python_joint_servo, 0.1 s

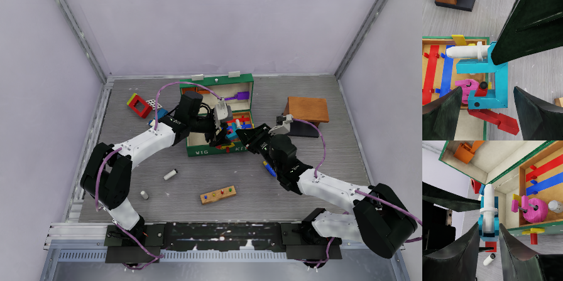R joints 38 70 27 33 11 58, 310 -73 191, 88 43 -17, 12 -56 -82, 22. L joints -33 95 67 -6 41 28, 322 -23 172, 15 -89 -44, -99 -15 -4, 60. Camera -159 17 955, 50 2 -87, 0 -100 -2
right.servo_j([0.659, 1.215, 0.468, 0.569, 0.191, 1.014])
right.gripper.move(0.022)
left.servo_j([-0.579, 1.665, 1.166, -0.101, 0.723, 0.493])
left.gripper.move(0.060)

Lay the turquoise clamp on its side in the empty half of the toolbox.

right.gripper.move(0.000)
left.servo_j([-0.578, 1.665, 1.163, -0.104, 0.726, 0.493])
left.gripper.move(0.056)
